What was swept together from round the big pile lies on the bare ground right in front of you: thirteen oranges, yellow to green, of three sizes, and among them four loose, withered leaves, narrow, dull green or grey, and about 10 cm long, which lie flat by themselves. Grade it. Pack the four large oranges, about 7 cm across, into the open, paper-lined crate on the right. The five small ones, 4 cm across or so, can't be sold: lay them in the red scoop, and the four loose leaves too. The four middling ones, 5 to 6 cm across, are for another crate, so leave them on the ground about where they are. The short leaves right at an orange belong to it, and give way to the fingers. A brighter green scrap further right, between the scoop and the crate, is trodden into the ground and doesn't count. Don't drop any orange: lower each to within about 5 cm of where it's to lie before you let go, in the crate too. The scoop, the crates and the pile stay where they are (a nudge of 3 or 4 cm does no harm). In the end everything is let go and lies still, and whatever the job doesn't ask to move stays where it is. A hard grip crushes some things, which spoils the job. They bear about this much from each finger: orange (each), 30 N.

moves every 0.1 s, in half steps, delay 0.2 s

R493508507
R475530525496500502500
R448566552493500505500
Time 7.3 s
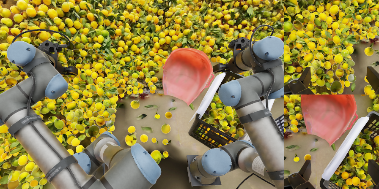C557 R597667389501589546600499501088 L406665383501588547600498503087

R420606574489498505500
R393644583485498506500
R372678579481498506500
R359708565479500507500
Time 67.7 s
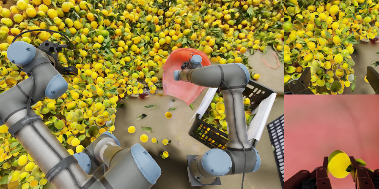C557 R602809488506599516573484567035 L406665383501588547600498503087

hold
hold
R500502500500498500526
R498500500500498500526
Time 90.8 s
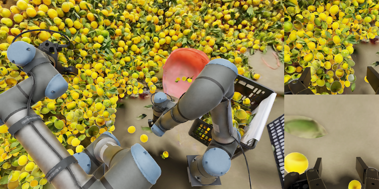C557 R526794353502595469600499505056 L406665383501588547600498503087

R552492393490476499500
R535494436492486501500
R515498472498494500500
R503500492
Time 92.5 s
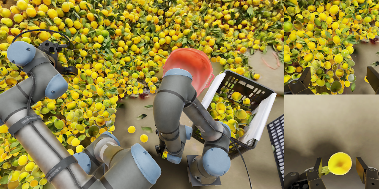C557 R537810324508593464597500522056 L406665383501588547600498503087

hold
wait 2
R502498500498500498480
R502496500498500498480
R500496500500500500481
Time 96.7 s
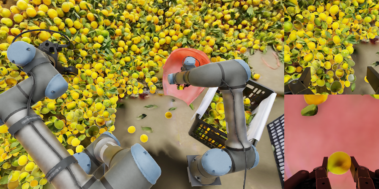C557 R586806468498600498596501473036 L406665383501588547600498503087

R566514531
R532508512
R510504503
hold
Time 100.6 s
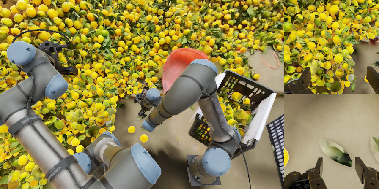C557 R490796386475597506544506590053 L406665383501588547600498503087

R456480280507432511500
R477478303507438511500
R495478333505446509500
R504480365503456510500
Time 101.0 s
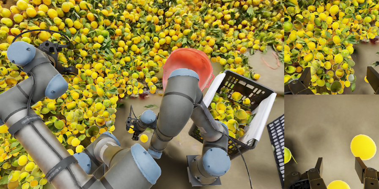C557 R480793346467594498502502600053 L406665383501588547600498503087

R509484402503466506500
R507490441500480504500
R503494475500490502500
R499498494
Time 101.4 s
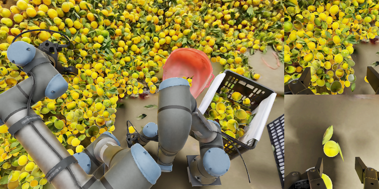C557 R481791326464593492479500598053 L406665383501588547600498503087

hold
hold
hold
R490520497
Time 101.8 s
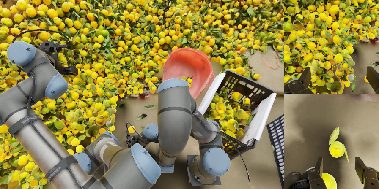C557 R481790325464593491478500597053 L406665383501588547600498503087

R469566494
R454610489
R463608490
R481560494
R496518498
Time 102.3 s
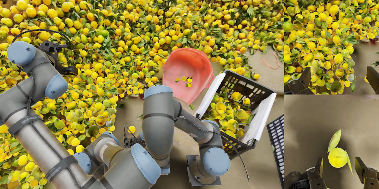C557 R475805324464593491477500597053 L406665383501588547600498503087

hold
hold
hold
R498498500500500500480
R498494500500500500480
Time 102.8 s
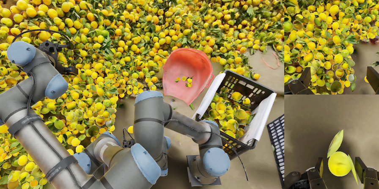C557 R475807323464593491477500597053 L406665383501588547600498503087

R500496500500500500481
R500496500
hold
hold
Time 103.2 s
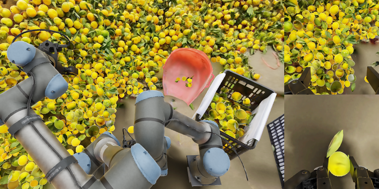C557 R474807323463593491477500597034 L406665383501588547600498503087

hold
R509478511
R518456520
R536428548500516498500
R548420565499532494500
R558416584499546492500
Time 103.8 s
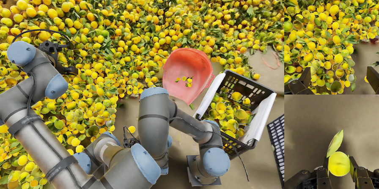C557 R477801327464593492479501598034 L406665383501588547600498503087

R558418584499546492500
R559422588499546492500
R559422588499546492500
R561426592499546492500
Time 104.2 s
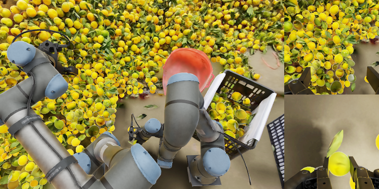C557 R488786341468595501507501600034 L406665383501588547600498503087

R561426592499546492500
R561428592499546492500
R561426592499546492500
R563428591499546494500
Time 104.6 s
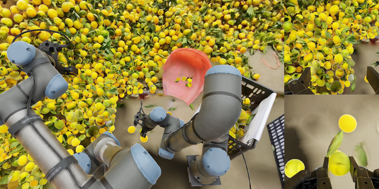C557 R500771360476597509539501592034 L406665383501588547600498503087

R561428594499546494500
R563430591499544494500
R563428593499544492500
R541454560499528494500
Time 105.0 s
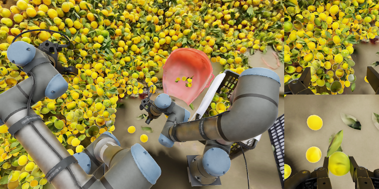C557 R512759376484598514563499578034 L406665383501588547600498503087

R517478528500514498500
hold
hold
hold
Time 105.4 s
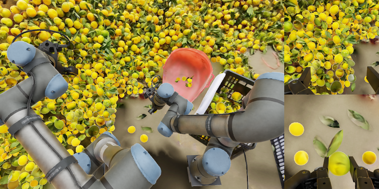C557 R515755381486598516570498572034 L406665383501588547600498503087

hold
R499502510
R497504543500506498500
R498510591500514498500
R506520642502522496500
R525540684502526496500
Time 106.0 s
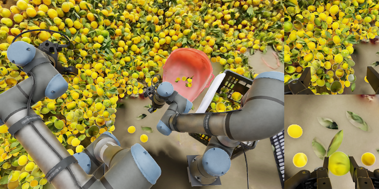C557 R515755388488598516572498569034 L406665383501588547600498503087

R550558720501530494500
R586582742499534494500
R626604749499536492500
R665626741499536492500
